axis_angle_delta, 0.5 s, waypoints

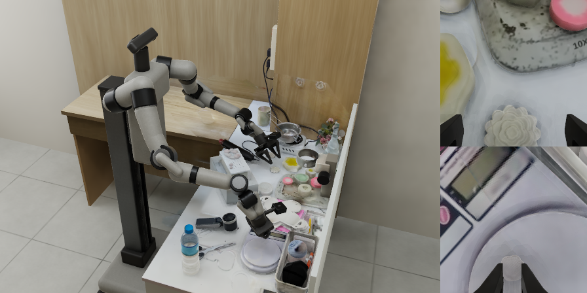R 587 -245 80, 24 26 -94, 72 -69 0, 11. L 487 255 64, 69 -27 -67, -36 -93 1, 62. Camera 863 -1439 1310, -29 77 -56, 93 36 0

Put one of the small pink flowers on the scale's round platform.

right position: -0.2 0.0 -2.3; rotation: -0.35 0.49 -0.80 0.4; gripper: 0.9
left position: 0.0 0.0 0.0; rotation: 0.60 0.54 0.59 0.1; gripper: 6.2
